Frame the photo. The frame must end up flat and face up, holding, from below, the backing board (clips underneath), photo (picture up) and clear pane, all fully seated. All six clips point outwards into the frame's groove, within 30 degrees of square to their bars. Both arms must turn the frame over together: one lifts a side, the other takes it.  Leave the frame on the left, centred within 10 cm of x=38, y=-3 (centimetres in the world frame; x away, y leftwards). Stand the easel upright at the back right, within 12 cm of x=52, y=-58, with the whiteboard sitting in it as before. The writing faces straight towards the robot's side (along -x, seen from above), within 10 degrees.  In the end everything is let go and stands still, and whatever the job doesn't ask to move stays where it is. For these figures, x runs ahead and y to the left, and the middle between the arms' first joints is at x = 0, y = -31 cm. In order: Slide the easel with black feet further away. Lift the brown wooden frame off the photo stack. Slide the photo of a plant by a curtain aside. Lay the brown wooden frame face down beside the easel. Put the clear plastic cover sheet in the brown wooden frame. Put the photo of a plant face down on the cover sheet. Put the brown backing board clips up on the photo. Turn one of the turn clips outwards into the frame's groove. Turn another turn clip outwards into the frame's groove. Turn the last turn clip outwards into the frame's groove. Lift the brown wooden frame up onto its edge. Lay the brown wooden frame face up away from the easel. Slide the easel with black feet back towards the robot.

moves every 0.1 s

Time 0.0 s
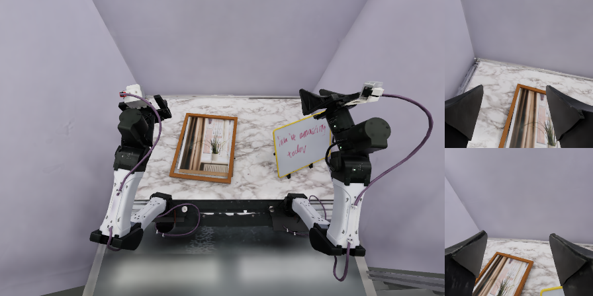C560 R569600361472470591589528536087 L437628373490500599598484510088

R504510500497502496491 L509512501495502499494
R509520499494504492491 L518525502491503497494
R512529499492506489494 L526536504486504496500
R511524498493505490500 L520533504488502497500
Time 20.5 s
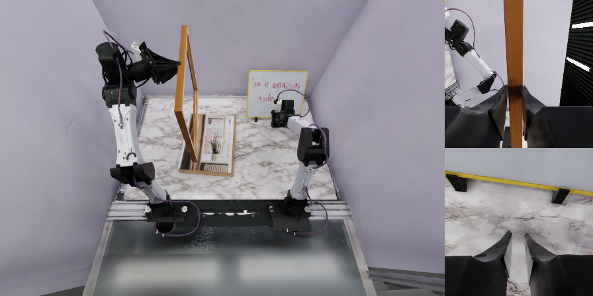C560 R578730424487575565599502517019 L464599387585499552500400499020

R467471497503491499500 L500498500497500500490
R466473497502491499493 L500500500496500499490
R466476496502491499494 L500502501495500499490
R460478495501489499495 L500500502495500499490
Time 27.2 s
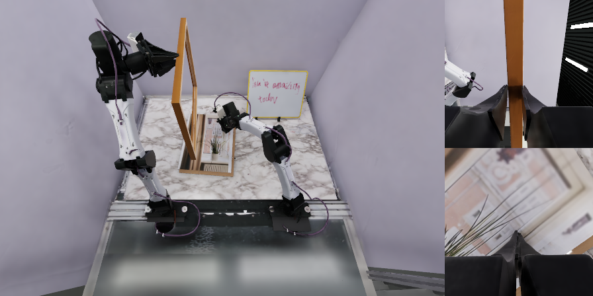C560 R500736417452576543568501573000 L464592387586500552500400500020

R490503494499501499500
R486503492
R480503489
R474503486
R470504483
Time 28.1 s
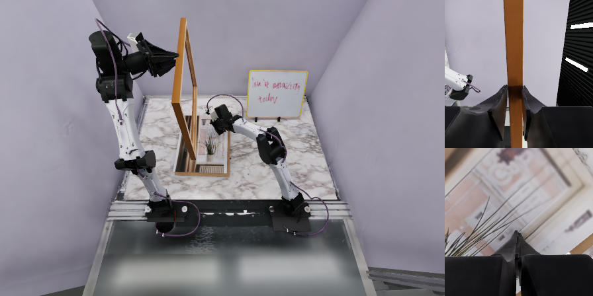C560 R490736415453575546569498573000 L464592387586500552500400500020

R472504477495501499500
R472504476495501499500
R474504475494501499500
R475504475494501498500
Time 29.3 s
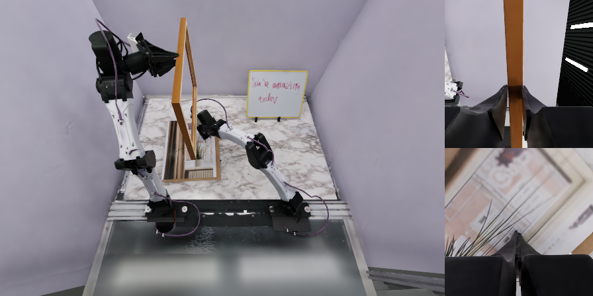C560 R469736406451574546568499573000 L464592387586500552500400500020

R487504478495500498500
R492504481494500497500
R499502482494501496500
R504500482493501496500
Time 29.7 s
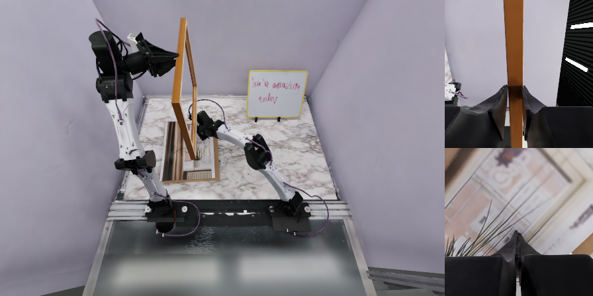C560 R467736405452574546568499573000 L464592387586500552500400500020

R502488483494501497500
R501478484495500498500
R500478485495500498500
R498472490498500500500
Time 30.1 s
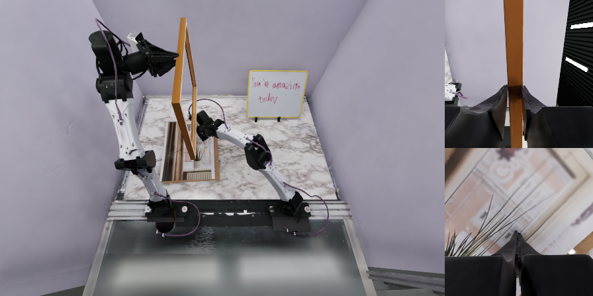C560 R469736403454578543568500573000 L464592387586500552500400500020

R495465496501500503500
R493465498502500504500
R497465499503500505500
R501465500503501505500
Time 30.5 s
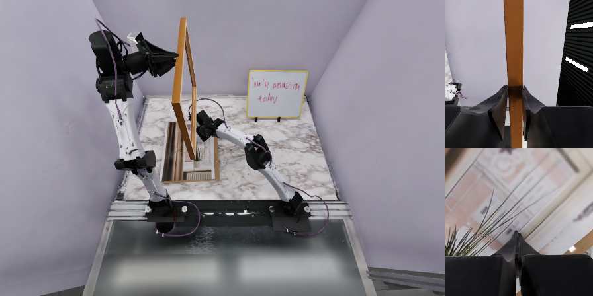C560 R469736402455579541568501574000 L464592387586500552500400500020

R504465500503501504500
R506465500503501504500
R509465499502501503500
R510465498502501503500
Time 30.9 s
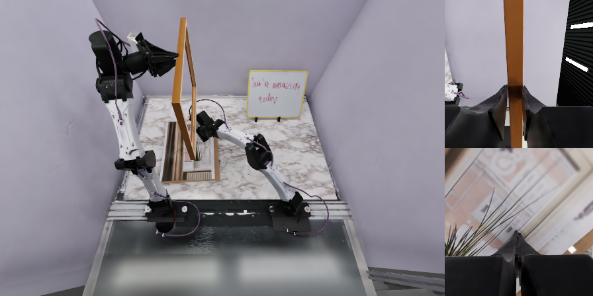C560 R470736401454579541567501574000 L464592387586500552500400500020

R511465498502501503500
R511465500502501503500
R509465502502502503500
R507465504503502503500
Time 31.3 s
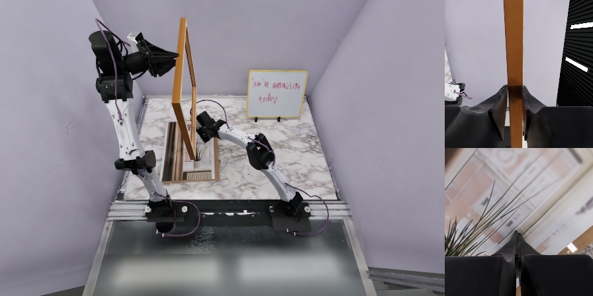C560 R471736400454579539567502574000 L464592387586500552500400500020

R506465504503502502500
R506465504504502502500
R506465504504502502500
R506465504504502502500
R505466504503502503500
R503466506504502504500
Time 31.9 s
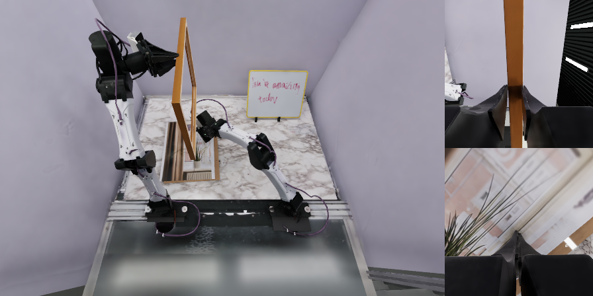C560 R473734399455580539567502574000 L464592387586500552500400500020

R499470507505501504500
R497480505504501503500
R497494503
R497504502
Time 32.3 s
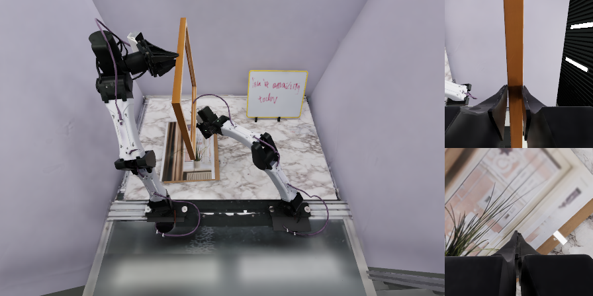C560 R473726401453577542568502573000 L464592387586500552500400500020

R497506501
R497506501
R496505501
R497505501
R497505501
R497505501
R498505502
R498505502
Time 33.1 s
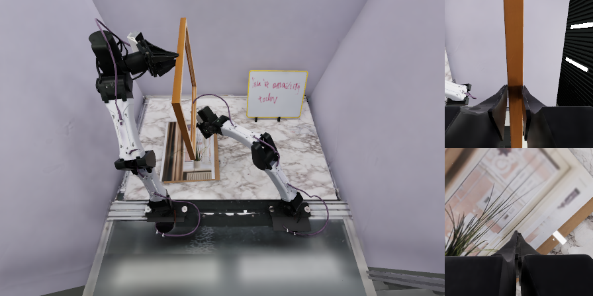C560 R473726401453577543568501573000 L464592387586500552500400500020

R499505501
R499503500
hold
hold
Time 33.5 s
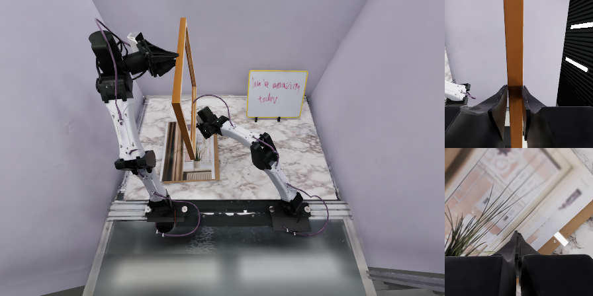C560 R473727401453577543568501573000 L464592387586500552500400500020

hold
R513493502501500502500
R526487504501500504500
R531484503501500504500
R536471497500502509514
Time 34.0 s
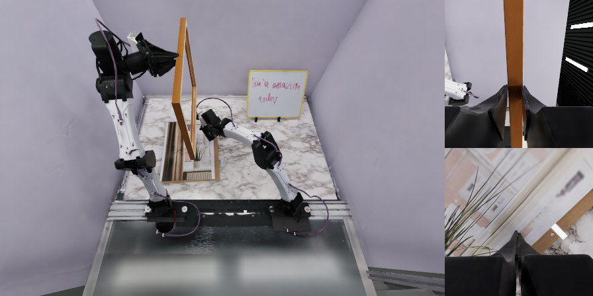C560 R480732401456580541570502572000 L464592387586500552500400500020

R532458493502504515509
R531456481500505518515
R529457477499506521505
R518465483499505518505
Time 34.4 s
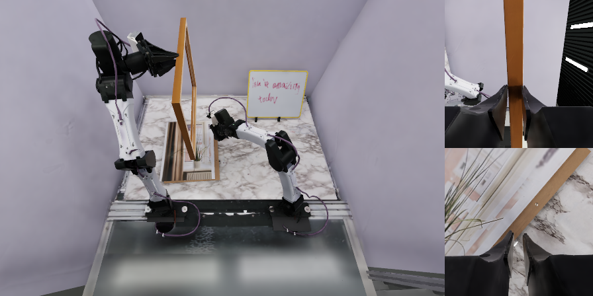C560 R492725396450575543573510567015 L464592387586500552500400500020

R521470483497506518509
R524473481496506518509
R529477476494506517507
R532471475493507518509
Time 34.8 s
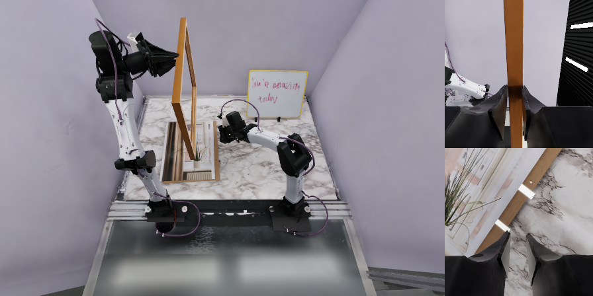C560 R501722391445571544576522561025 L464592387586500552500400500020

R530466477494507520509
R529468475494506520506
R530470472493506521509
R530470472492506521508
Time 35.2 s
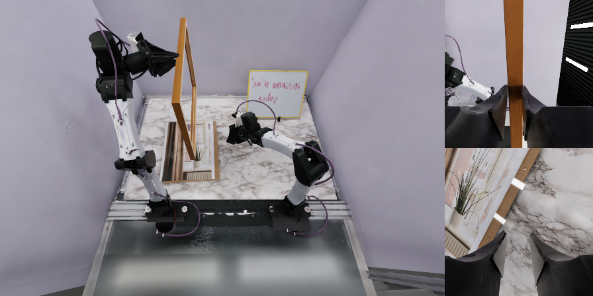C560 R511715386438564546577537552037 L464592387586500552500400500020

R526473473492505520506
R525469474491505520500 L499499501501499500490
R525468473491505521500 L499498501503499500490
R521473474491503519500 L499497501503499500490
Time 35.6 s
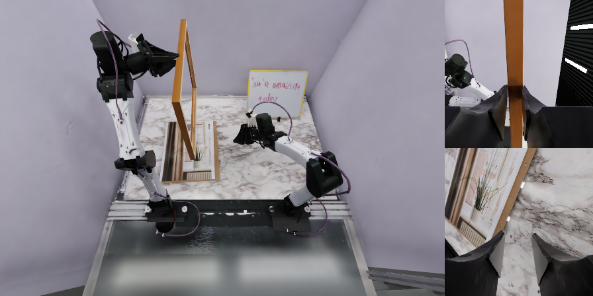C560 R521706381433556549574552543039 L464594389586501552499400503020

R521470474490504520500 L503495496505499501490
R520467475489503522500 L507491489507499501490
R516474476490502519500 L508491488507499501490
R516470476489502520500 L510492487507498501490
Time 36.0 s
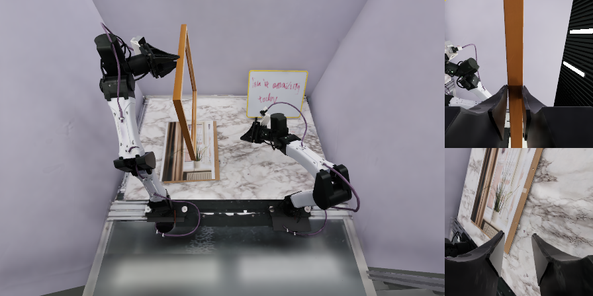C560 R528697378427546551566567534039 L464597392585502553499400506020

R513467476488501521500 L514490483509499501490
R511472478488501519500 L514488482510499501490
R511468479488501519500 L515489481510499501490
R508466480487500520500 L516489483511498501490
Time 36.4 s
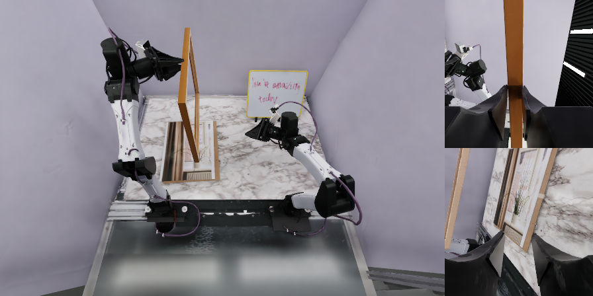C560 R532686377423535553555579527039 L467600391585502553499400506020

R506469481487500518500 L516491485510498501490
R504462485487500519500 L518493485510498501490
R501455488488499519500 L518493485510497501490
R500450491490499519500 L518494485510497501490
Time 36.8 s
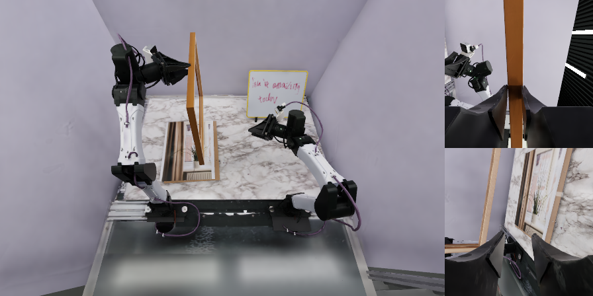C560 R534676376420528553542589517039 L472604390585503553499400507020

R498446493491499519500 L519494485511497501490
R496447494491499518500 L520494485512497501490
R494445496491498518500 L521496485512497501490
R495457496494498514500 L515491487512498501490
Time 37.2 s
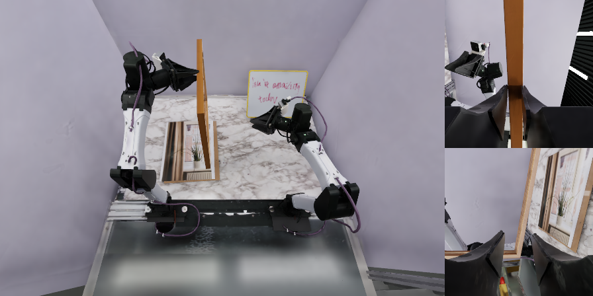C560 R533661377417518553528596510039 L479609388585504553499400508020

R493459499494498513500 L515491486512498500490
R491463502492497513500 L517492487513497500490
R488457505491497513500 L523497485512498500490
R490466502494497510500 L518491484512498500490
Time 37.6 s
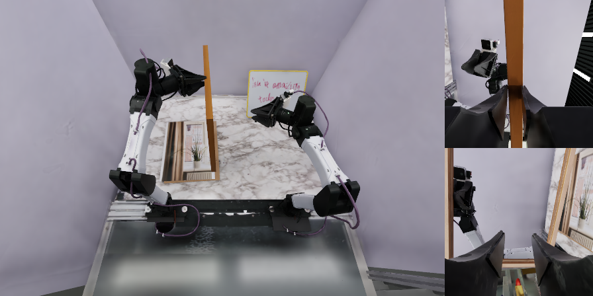C560 R532650381416512554517598505039 L485614387585505553500400509020

R487465501494496510500 L517489485513498499490
R483465500494496510500 L516490487513497499490
R480459505493495511500 L521493485513498499490
R484469502494496508500 L516488486513498499490
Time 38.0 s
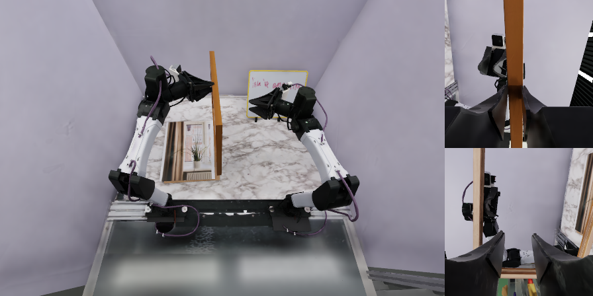C560 R528639383414506551508600501039 L492620386585506553501400510020

R484469503496496507500 L515488486513498498490
R483469503497496507500 L514487488514497498490
R481466505498496507500 L517488486514498497490
R483471504498497506500 L516485486513499497490
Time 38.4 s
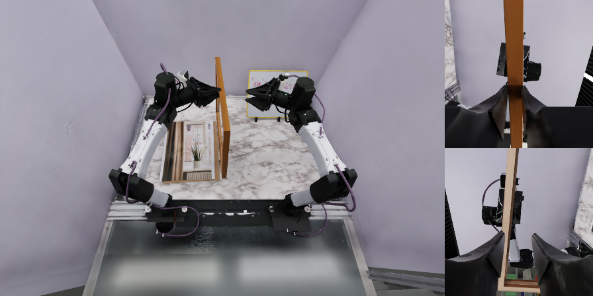C560 R523629386412501548502600501039 L498625384584507553502400510020

R489482501497498504500 L513484486513499497490
R494491499497499502500 L510482487513499497490
R497497498 L509482486512499497490
R497500497 L508480485512500497490
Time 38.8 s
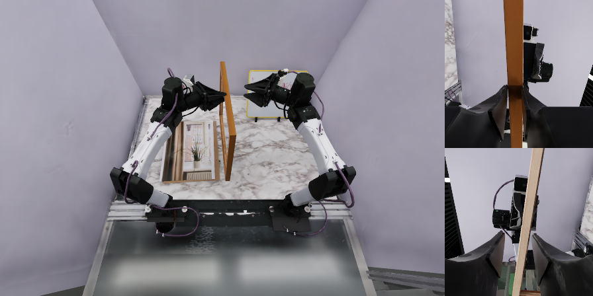C560 R522625387412499548499600501039 L503629383585508553503401510020

R497501497 L506478486512500497490
R497502497 L504477486512500496490
R498502497 L504476487512500496490
R498502498 L504477487512500496490
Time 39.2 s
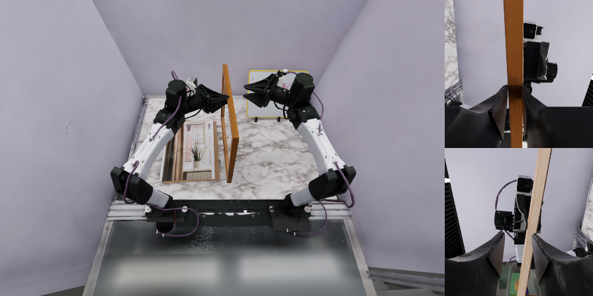C560 R521625386412500547499600499039 L505632382585509552503401511020

L504476487512500496490
L502475487512500496490
L500474488512500496490
L498471489512500496490
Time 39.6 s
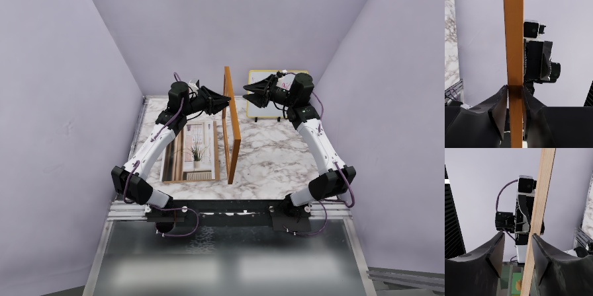C560 R521626386412500547499600498039 L507633382585509552504401512020

L497470489513500496490
L497470489512500496490
L497470489512500496490
L498471489512500496490
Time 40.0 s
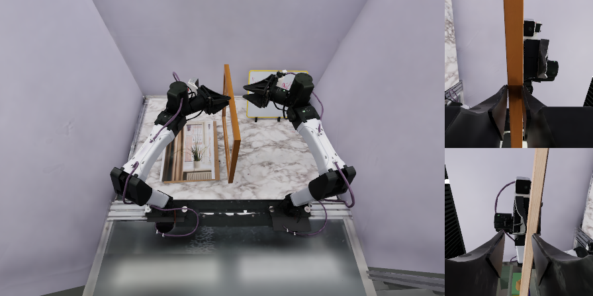C560 R521626386412500547499600498039 L506630380585506552503400508020

L499477492510500497490
L500486496506500498490
L500495501
L500501504
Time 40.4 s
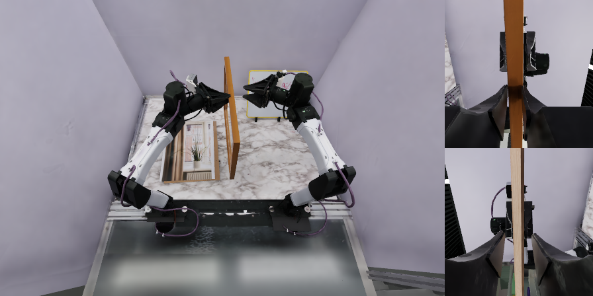C560 R521626386412500547499600498039 L506625378585500552500400500020

L500502503
L500502503
L500502503
L500502503
L500502503
L500502503
L501502503
L501502503
L501503502
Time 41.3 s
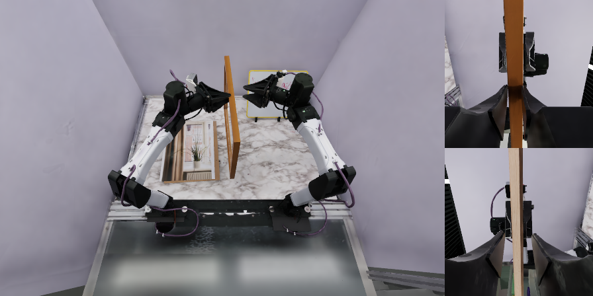C560 R521626386412500547499600498039 L506625378585499552500400499020

L500503502
L500503501
hold
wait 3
R491499500501501500500
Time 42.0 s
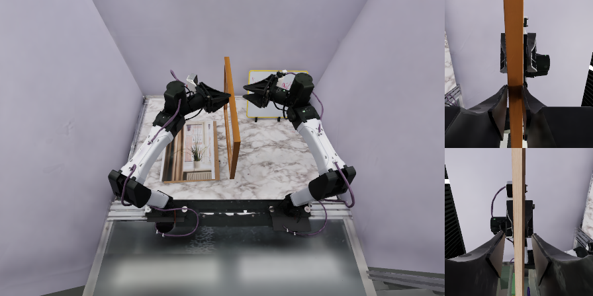C560 R521626386412500547499600498039 L506625379585500552500400500020

R483498500
R480498500502502500500
R481500502
R486504505
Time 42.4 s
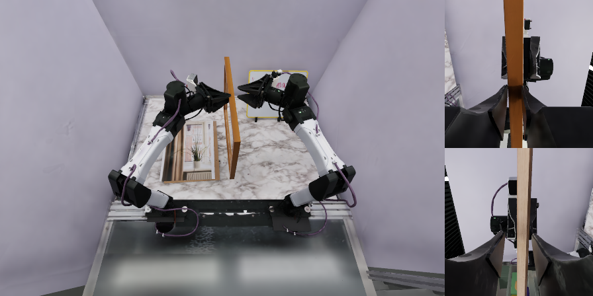C560 R515624384412499547499600499039 L506625379585500552500400500020

R488505506500502499500
R488504506
R489505506
R491507507
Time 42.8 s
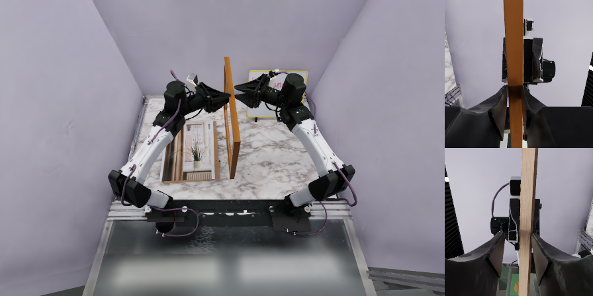C560 R512623383412499547498600500039 L506625379585500552500400500020

R491508506
R490508506499500499500
R490508506
R493508506
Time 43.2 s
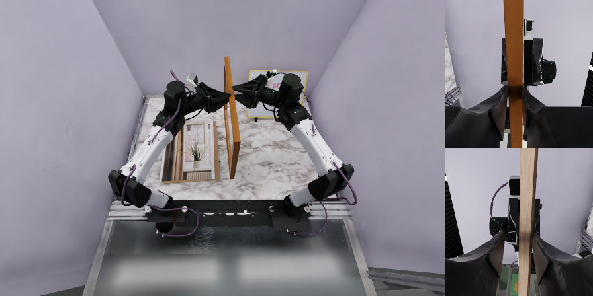C560 R510623383412499547499600500039 L506625379585500552500400500020

R496508507
R497507506
R497507506
R497507506500500499461
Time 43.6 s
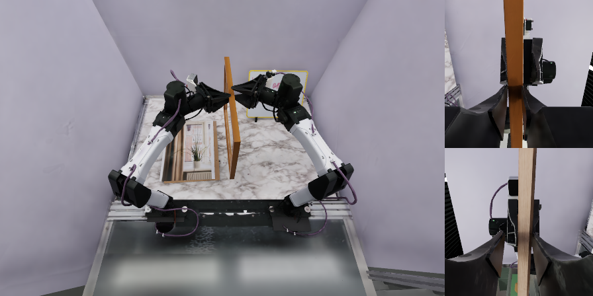C560 R510624383412499547499600499033 L506625379585500552500400500020

R497506505500500499461
R498504504500500499474
R500499501501500500487 L501503498
R500499501501500500487 L501502498
R500499501501500500487 L501503498
L501502498
L501502498
L501502498
L501502498
L501502498
L501502498
L501502497
L501502498
L501502498
L501502498
L501502498
L501502498
L501502498
L501501498500501500521
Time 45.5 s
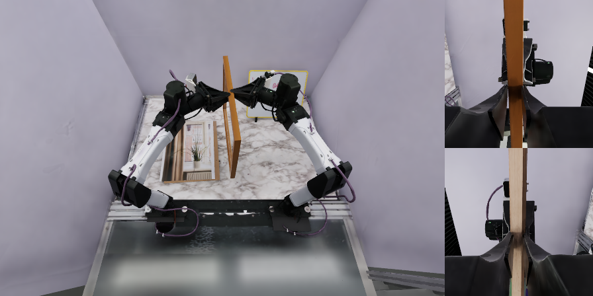C560 R509626385412501547500600499014 L506625380584500554500400500020

L501502498500501500521
L501502498500501500519
R501496498 L499501503
R502493496 L498501505499497500500
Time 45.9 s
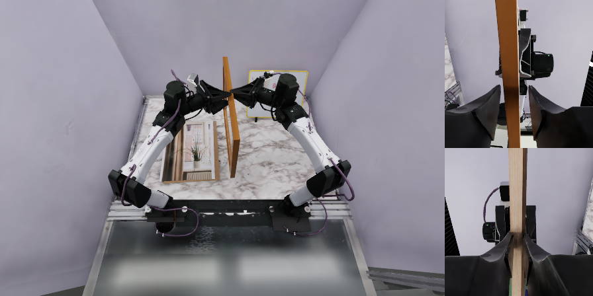C560 R509627386412502547501600499014 L507625377587500550500400500040

R502493495 L497501506499496500500
R502493495 L498501505499496500500
R502494495 L483502505500496501500
R501495494502499500490 L468504505501496502500
R501496494 L455504503503497503500
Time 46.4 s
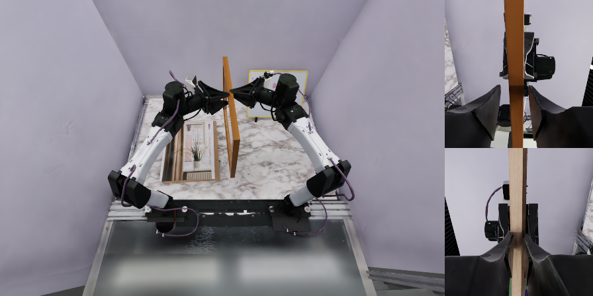C560 R509627386412502547501600499014 L503627379585501553501400500040

R501497494 L459500500503498503500
R505505493502498497490 L467510496504497506500
R509513492503498494490 L475524496504496510500
R512520491503498492490 L474536500503493513500
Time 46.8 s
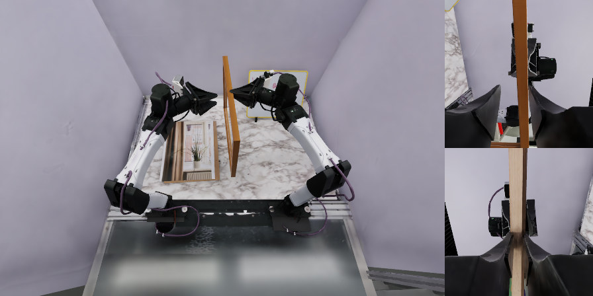C560 R509627385412501547502600502014 L493630380582503557506400495040

R518533490500498489490 L470538504503491514500
R524547491497499486490 L470537506503490515500
R527558494495500484490 L470537506504490515500
R520553495494499486490 L476528506503492512500
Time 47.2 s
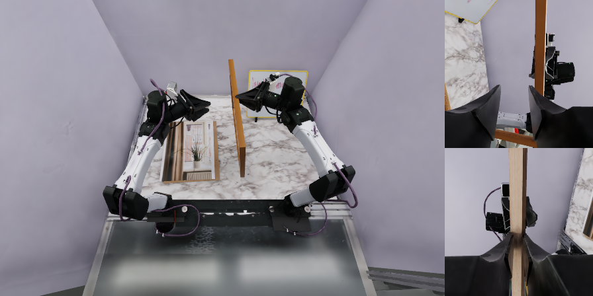C560 R515634384413508549512599505014 L485641380576511563520402493040

R519555493494498484490 L474529507503491513500
R520555491494498483490 L472530507503491515500
R524560489494499480490 L468536508502489517500
R523558488494499478490 L465539507502489518500
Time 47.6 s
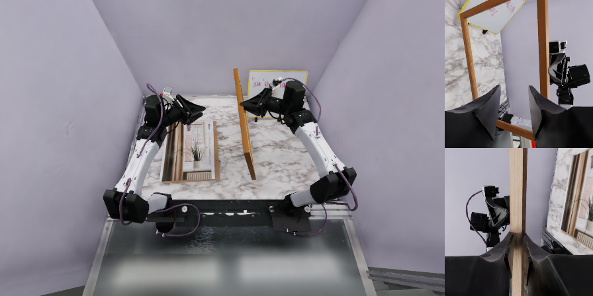C560 R521645384416520550526597504014 L479650382569518570533406492040

R519554488494499477490 L465541507501489519500
R516548489494499478490 L466539507501490519500
R514543491495500478490 L466539508501491520500
R513536492496500478490 L465539507501492520500
